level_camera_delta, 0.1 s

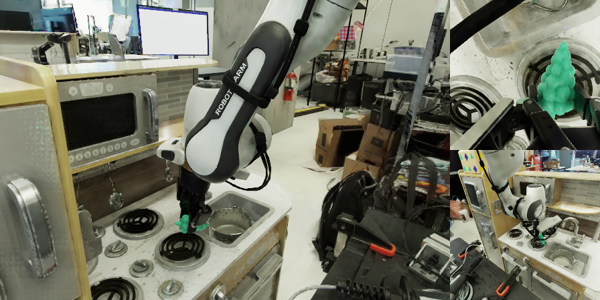R -70 424 603, -14 98 12, 50 17 -85, 40. Camera 496, 2 36 93, 100 -4 0

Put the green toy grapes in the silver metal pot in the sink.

R523492527495511500460
